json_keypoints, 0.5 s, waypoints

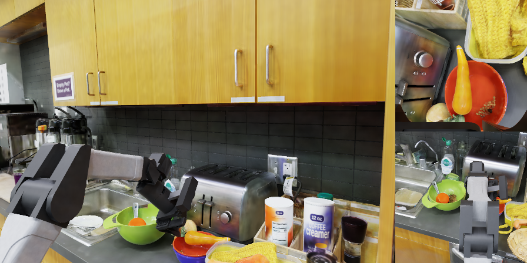R 564 115 111, 61 -30 -73, -79 -27 -54, 58. Camera 0 -399 477, 78 61 -11, 61 -79 -3
{"arm": {"points": [491.6, 151.7, 199.5, 595.3, 125.8, 132.5, 533.6, 104.8, 90.2]}}

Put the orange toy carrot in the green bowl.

{"arm": {"points": [532.0, 132.1, 148.5, 636.1, 108.0, 81.2, 573.3, 86.7, 38.1]}}
